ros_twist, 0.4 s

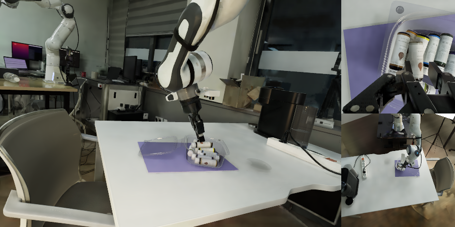R 659 47 75, -7 -41 -91, -99 15 1, 31. Camera -5 384 302, 94 -29 -20, -26 -96 13

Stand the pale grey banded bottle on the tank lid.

twist: {linear: {x: -0.001, y: 0.000, z: -0.027}, angular: {x: 0.01, y: 0.00, z: 0.00}}
gripper: {position: 0.031}
